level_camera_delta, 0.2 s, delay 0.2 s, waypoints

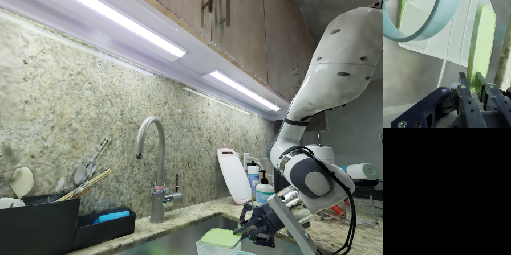R 158 243 542, -74 59 32, -54 -81 24, 16. Camera 230, -1 -18 98, 100 -4 0

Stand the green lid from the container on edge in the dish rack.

R494417503500501499484
